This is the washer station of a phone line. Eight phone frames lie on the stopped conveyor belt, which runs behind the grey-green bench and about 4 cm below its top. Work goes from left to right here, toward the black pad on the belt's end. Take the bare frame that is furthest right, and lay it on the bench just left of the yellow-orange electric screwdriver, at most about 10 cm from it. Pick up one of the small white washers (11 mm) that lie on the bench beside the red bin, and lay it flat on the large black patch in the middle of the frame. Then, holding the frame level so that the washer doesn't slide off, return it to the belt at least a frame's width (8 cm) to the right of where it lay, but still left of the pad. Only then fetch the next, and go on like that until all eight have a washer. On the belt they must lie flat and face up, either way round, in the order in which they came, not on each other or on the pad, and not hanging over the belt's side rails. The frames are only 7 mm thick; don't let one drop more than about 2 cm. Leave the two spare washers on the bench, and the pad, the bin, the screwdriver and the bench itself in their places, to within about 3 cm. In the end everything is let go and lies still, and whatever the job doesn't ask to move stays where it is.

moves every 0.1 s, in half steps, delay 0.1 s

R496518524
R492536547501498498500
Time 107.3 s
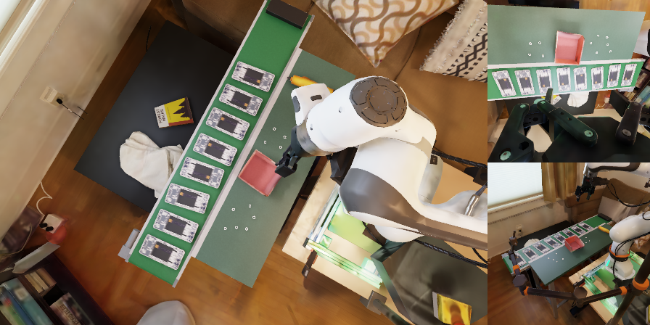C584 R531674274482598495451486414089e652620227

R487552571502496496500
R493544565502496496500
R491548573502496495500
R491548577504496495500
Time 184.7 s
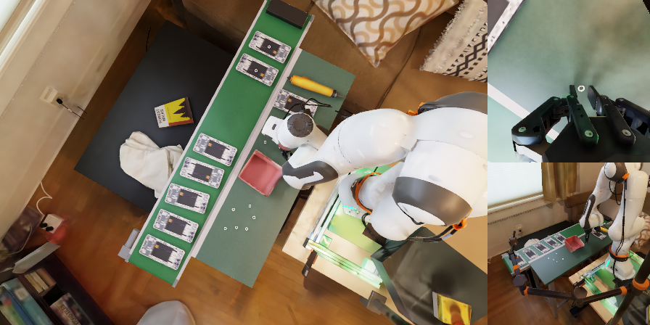C584 R542776293500600500527499404027e586613263

R497502497
R495500498
R495498498
R494496499
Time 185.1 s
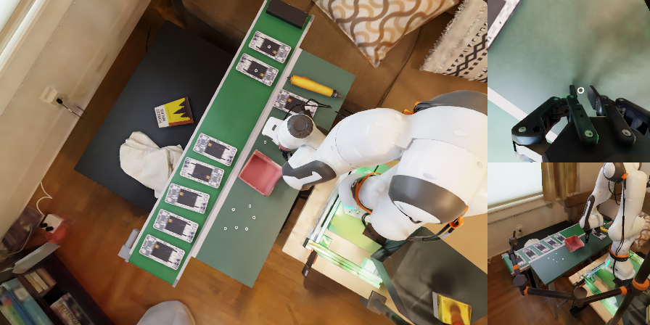C584 R542777293500600500527500404027e585613264

R494496499
R494496499
R495496498
R496496498
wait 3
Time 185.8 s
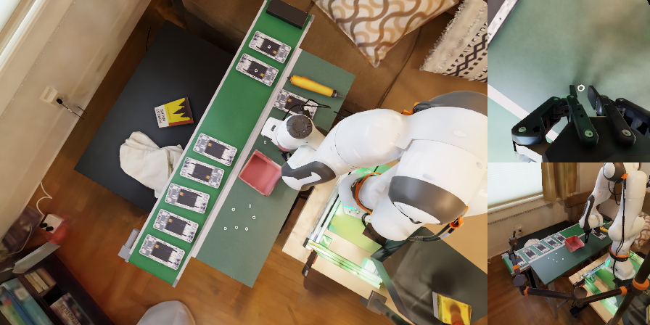C584 R541777293500600500528500404027e585613263

hold
hold
hold
hold
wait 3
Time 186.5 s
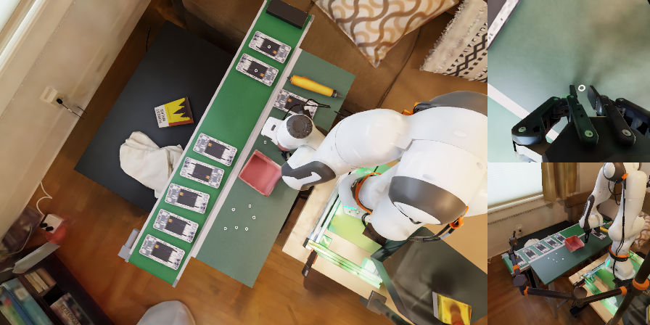C584 R541777293500600500528500404027e585613263

hold
hold
R500506500500500500495
R497510501500500500495
R497514501
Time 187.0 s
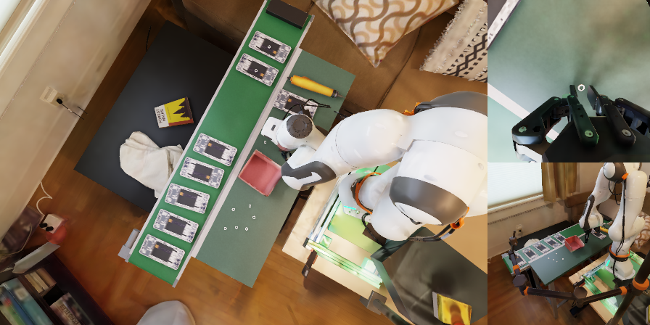C584 R541776293500600500528500404024e585613263

R497516501
R497518503
R497520503
R495520502
R494520504
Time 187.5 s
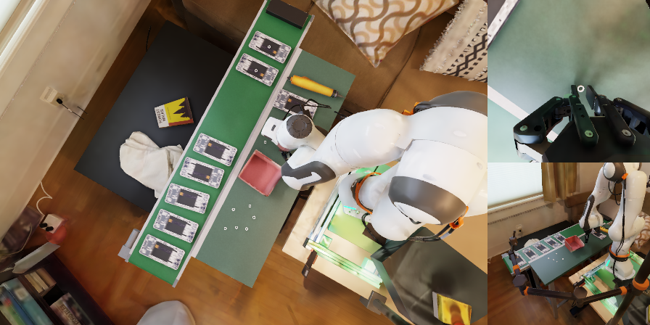C584 R541777293500600499528499404022e585613263

R492520503
R491520505
R491518505
R491518505
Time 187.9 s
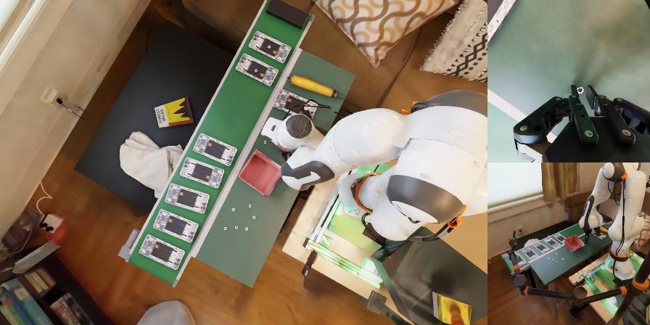C584 R542778292501600499527499404022e584614264

R491518505
R491520505
R492518503
R494516504
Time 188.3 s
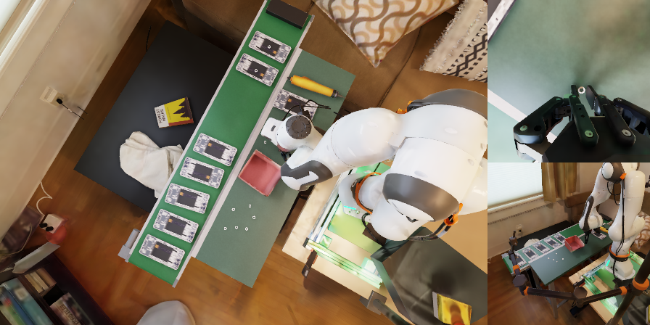C584 R541779293500600500527500404022e583614264

R497516503
R500500500
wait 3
R500500500500500500478
R500500500500500500478
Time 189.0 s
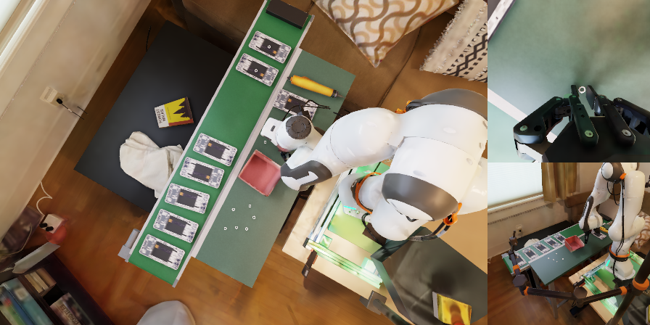C584 R541779293500600500527500404020e582615265

R500500500500500500482
R502500501500500500491
R502500501500500500491
R502500501500500500491
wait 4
